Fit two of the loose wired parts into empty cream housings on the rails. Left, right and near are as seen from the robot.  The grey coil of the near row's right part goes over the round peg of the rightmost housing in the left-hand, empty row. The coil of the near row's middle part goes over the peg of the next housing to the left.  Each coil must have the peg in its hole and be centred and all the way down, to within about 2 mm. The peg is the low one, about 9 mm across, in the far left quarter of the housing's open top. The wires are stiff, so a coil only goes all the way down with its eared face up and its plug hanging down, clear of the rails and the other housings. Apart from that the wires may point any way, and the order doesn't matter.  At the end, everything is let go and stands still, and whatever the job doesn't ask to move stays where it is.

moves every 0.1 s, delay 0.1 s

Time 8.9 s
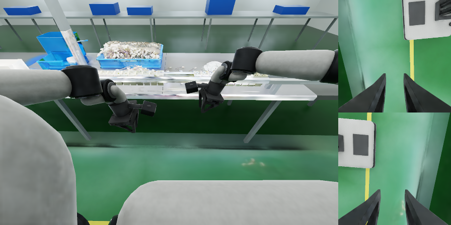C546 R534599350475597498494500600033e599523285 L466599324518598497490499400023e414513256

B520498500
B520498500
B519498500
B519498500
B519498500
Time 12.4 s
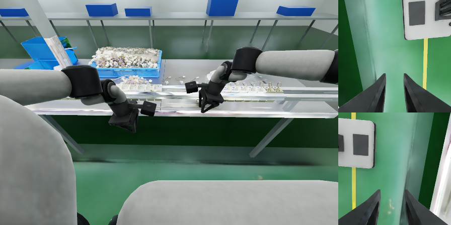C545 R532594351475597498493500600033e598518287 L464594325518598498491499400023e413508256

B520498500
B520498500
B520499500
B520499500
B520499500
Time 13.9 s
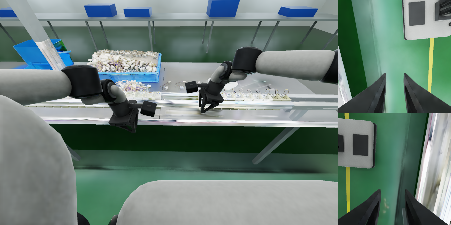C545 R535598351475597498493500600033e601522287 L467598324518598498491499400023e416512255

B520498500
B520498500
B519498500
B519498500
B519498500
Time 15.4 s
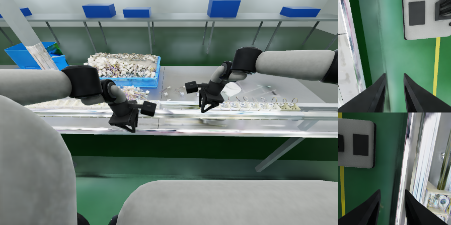C546 R534598352475597498492500600033e601522289 L467598324518598498492499400023e416511255

B519498500
B520498500
B520499500
B520499500
B520499500
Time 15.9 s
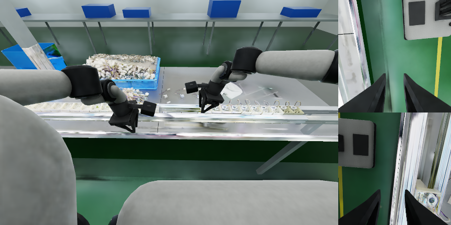C546 R535597351475597498493500600033e601521287 L467598325518598498491499400023e415511256

B520498500
B520498500
B519498500
B519498500
B519498500
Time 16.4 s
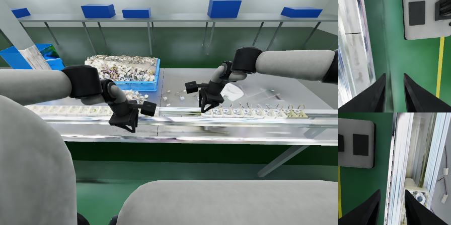C546 R533601352475597498492500600033e600525288 L466601324518598498492499400023e415515256

B520498500
B520498500
B520498500
B520499500
B520499500
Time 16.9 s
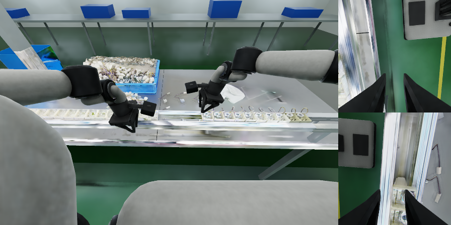C546 R532601350475597498492500600033e598525286 L464601323518598498492499400023e413515254

B520499500
B520498500
B519498500
B519498500
B519498500
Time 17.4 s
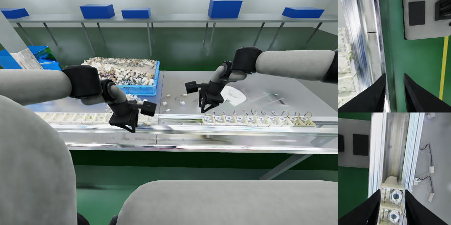C545 R536598353475597498493500600033e602522289 L468598326518598498491499400023e417512258

B519498500
B520498500
B520498500
B520499500
B520499500
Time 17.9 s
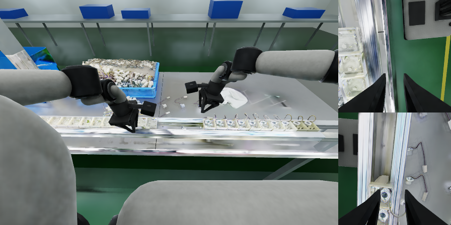C546 R533599351475597498493500600033e599523287 L465599324518598498491499400023e414512256

B520499500
B520498500
B520498500
B519498500
B519498500
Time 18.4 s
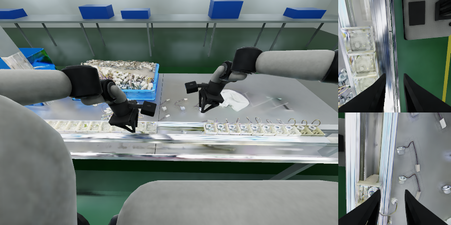C545 R533598351475597498493500600033e599522287 L466599324518598498491499400023e414512256

B519498500
B520498500
B520498500
B520499500
B520499500
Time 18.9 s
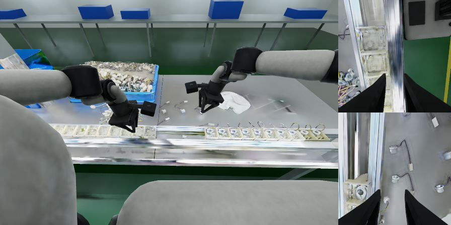C545 R537596350475597498492500600033e603520286 L470596322518598498491499400023e418510254

B520499500
B520498500
B520498500
B519498500
B519498500
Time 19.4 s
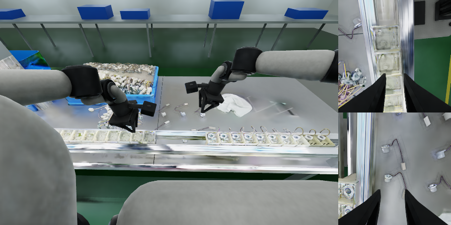C545 R530596353475597498493500600033e596520289 L462596326518598498491499400024e411510258

B519498500
B520498500
B520498500
B520499500
B520499500
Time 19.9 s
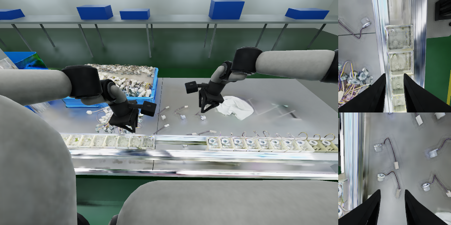C546 R533599349475597498492500600033e600524286 L466600322518598498491499400024e415513254

B520499500
B520498500
B520498500
B519498500
B519498500
